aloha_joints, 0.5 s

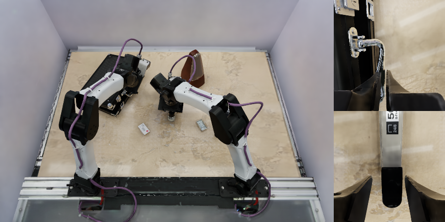R joints 44 124 98 -50 18 49, 347 -12 41, 37 -6 -93, -14 -99 1, 55. L joints -20 113 84 -30 -4 8, 443 165 68, 51 -11 -86, -42 -90 -13, 8. Camera -157 6 955, 48 0 -88, 0 -100 0
[-0.347, 1.969, 1.473, -0.520, -0.072, 0.148, 0.09, 0.760, 2.159, 1.718, -0.870, 0.312, 0.863, 0.63]

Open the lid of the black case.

[-0.335, 1.893, 1.713, -0.758, -0.265, 0.288, 0.04, 0.752, 2.162, 1.694, -0.847, 0.302, 0.867, 0.63]
